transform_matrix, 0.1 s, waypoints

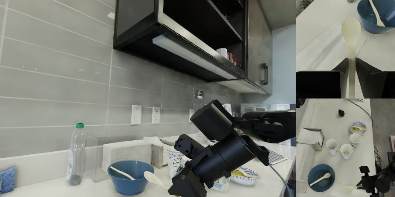R 369 272 108, 69 23 -68, 33 -94 1, 9. Camera 151 564 295, 75 -66 8, -66 -75 6
matrix: 0.643 0.328 0.692 0.369 0.230 -0.945 0.234 0.272 0.731 0.009 -0.683 0.108; gripper: 0.009

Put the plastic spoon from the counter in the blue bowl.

matrix: 0.638 0.324 0.699 0.369 0.224 -0.946 0.234 0.273 0.737 0.007 -0.676 0.108; gripper: 0.004
